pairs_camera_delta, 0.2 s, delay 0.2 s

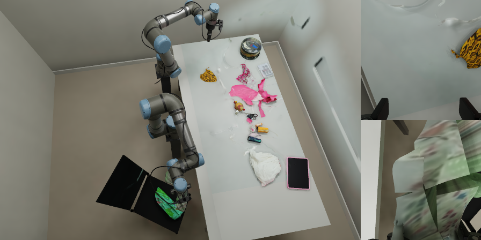R 1 479 1606, 0 39 92, -96 27 -12, 54. L 240 -703 2002, -1 39 92, -11 91 -39, 88. Camera 1866, 0 -39 -92

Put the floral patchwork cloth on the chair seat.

R: position x=-184 y=+44 z=+8 rotation rx=+0.0 ry=+1.9 rz=+4.2 grip=-38 | L: position x=+0 y=+0 z=+0
